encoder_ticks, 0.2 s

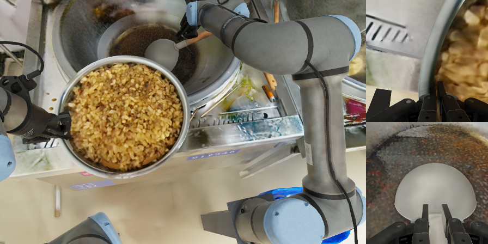R joints -86 -148 -60 -61 130 -89, 806 -204 5, -4 64 -77, 100 5 -1, 18. L joints -69 -66 -134 -71 77 6, 339 223 163, 7 -23 -97, 25 -94 24, 4. Camera 79 5 755, 38 -17 -91, -20 -97 10
1073,360,1369,1349,3524,1033,18,1268,1296,519,1242,2920,2115,4

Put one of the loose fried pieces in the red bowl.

1076,368,1364,1350,3518,1042,18,1268,1296,519,1242,2920,2115,0
